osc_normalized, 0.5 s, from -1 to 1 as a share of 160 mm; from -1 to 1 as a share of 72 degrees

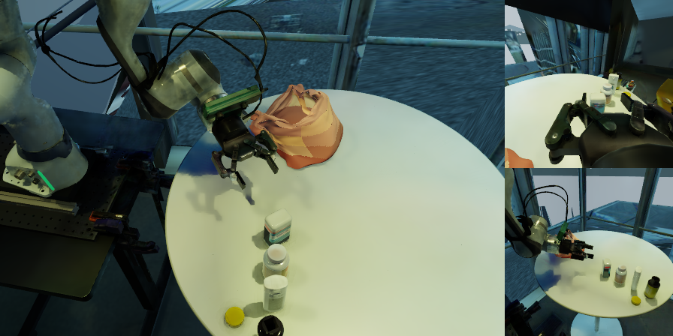R 574 -55 152, 65 -73 -21, -75 -66 0, 80. Camera 655 -604 862, -11 63 -77, 98 18 0

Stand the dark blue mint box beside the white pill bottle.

[0.001, -0.001, 0.000, 0.000, 0.000, 0.000, -0.81]
